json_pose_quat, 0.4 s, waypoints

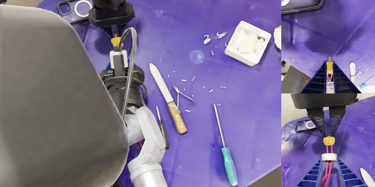R 219 167 74, 24 77 -59, 94 -34 -5, 34. L 244 236 65, -10 -29 -95, 95 -31 0, 14. Camera 154 -84 1028, 7 14 -99, 88 -47 0
{"right": {"position": [0.219, 0.167, 0.074], "rotation": [0.281, -0.735, -0.503, -0.357], "gripper": 0.034}, "left": {"position": [0.244, 0.236, 0.065], "rotation": [0.090, 0.799, 0.580, -0.126], "gripper": 0.014}}

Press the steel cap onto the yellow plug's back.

{"right": {"position": [0.230, 0.190, 0.072], "rotation": [0.312, -0.703, -0.520, -0.371], "gripper": 0.000}, "left": {"position": [0.243, 0.235, 0.065], "rotation": [0.089, 0.802, 0.577, -0.127], "gripper": 0.000}}
